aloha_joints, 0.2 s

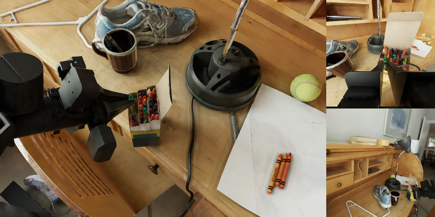R joints -5 118 57 38 18 8, 521 -99 108, 84 -39 -37, -42 -91 -1, 5. Camera 373 -306 550, 36 29 -89, 65 -76 1
[-0.085, 2.060, 0.991, 0.668, 0.321, 0.142, 0.05]

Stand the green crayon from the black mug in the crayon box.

[-0.090, 2.055, 0.985, 0.666, 0.316, 0.140, 0.00]
